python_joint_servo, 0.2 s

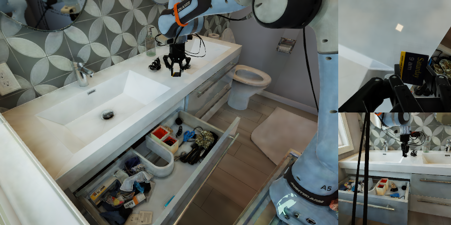R joints 2 29 -11 -93 7 121 -136, 675 -93 73, 0 0 -100, -82 -58 0, 39. Camera 69 500 531, 57 -51 -65, -67 -75 0
arm.servo_j([0.028, 0.501, -0.198, -1.619, 0.120, 2.119, -2.374])
arm.gripper.move(0.039)

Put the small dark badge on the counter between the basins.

arm.servo_j([-0.025, 0.687, -0.194, -1.347, 0.141, 2.025, -2.387])
arm.gripper.move(0.000)
